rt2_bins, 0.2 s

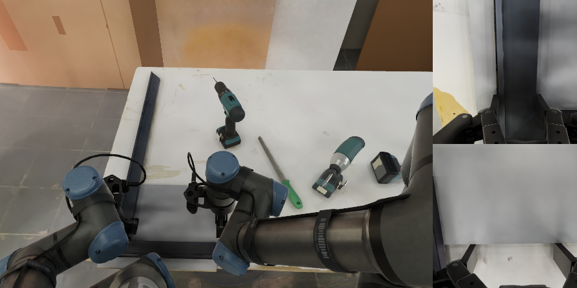R 304 9 2, -1 0 -100, 100 -2 -1, 87. L 246 301 28, 0 0 -100, 0 -100 0, 45. Camera -49 21 867, 60 1 -80, 1 -100 0

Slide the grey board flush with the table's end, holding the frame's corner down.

0 128 137 128 128 128 128 1 128 136 128 128 128 128 242
